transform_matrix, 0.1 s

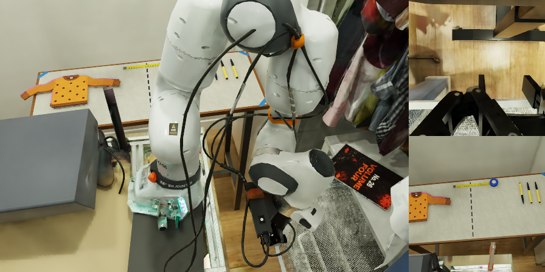R -115 -228 -25, -3 26 -97, 99 11 0, 50. Camera -564 -47 932, 65 -2 -76, -3 -100 0
matrix: -0.104 0.994 -0.026 -0.115 0.960 0.107 0.260 -0.228 0.262 0.002 -0.965 -0.025; gripper: 0.050

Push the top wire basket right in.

matrix: -0.102 0.994 -0.025 -0.114 0.959 0.105 0.263 -0.228 0.264 0.003 -0.964 -0.035
